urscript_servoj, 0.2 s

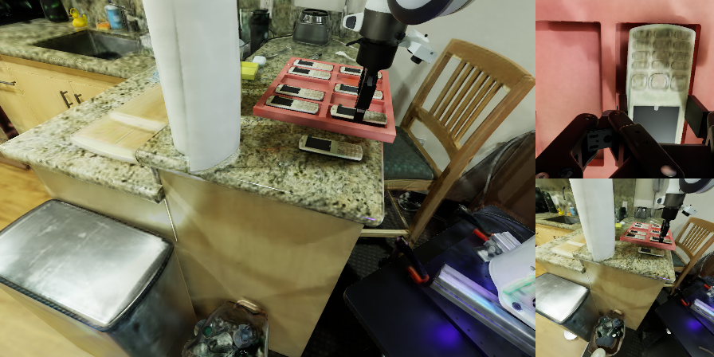R joints 7 -8 8 -140 1 132 -32, 446 117 35, 0 0 -100, -71 70 0, 55. Camera 31 608 335, 64 -38 -66, -46 -88 6
servoj([0.1262, -0.1384, 0.1324, -2.4506, 0.0211, 2.3099, -0.5596])
rq_move(95)

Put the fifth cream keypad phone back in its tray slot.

servoj([0.1262, -0.1128, 0.1345, -2.4451, 0.0176, 2.3318, -0.5528])
rq_move(213)
